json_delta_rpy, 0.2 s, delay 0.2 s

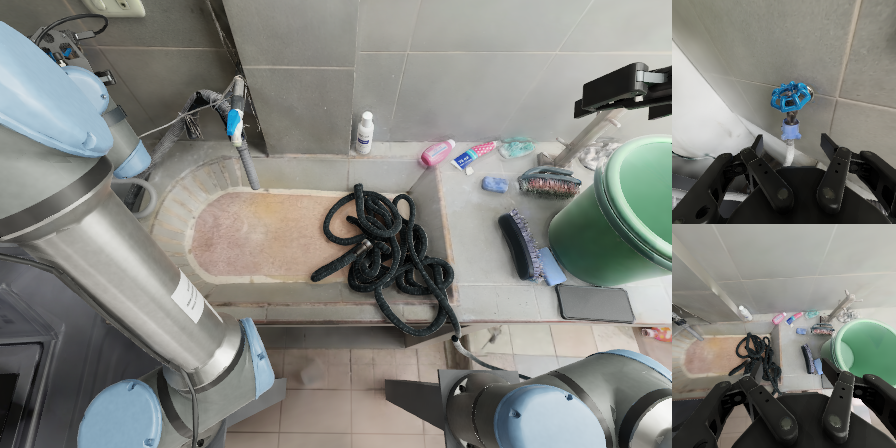R 376 -346 610, 46 0 -89, -1 -100 -1, 88. L 662 599 388, 63 60 -49, 59 -78 -20, 87. Camera 71 1 921, 42 0 -91, 1 -100 0

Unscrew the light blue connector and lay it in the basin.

{"left": {"position": {"x": 5.0, "y": 4.4, "z": -4.2}, "rotation": {"roll": -0.1, "pitch": 0.2, "yaw": -0.1}, "grip": 0.58}}
